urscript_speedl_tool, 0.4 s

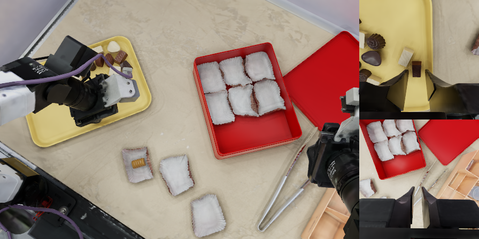R 241 544 94, 5 72 69, 100 0 -7, 13. L -204 722 219, 32 94 8, 27 -1 -96, 37. Camera 751, 0 96 27, 100 0 0

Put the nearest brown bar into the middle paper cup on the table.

speedl(in_tool([0.000, 0.000, 0.000, 0.00, 0.00, 0.00]), a=5) # right
rq_move(216) # right
speedl(in_tool([-0.003, 0.002, 0.004, 0.01, 0.01, 0.00]), a=5) # left
rq_move(144) # left
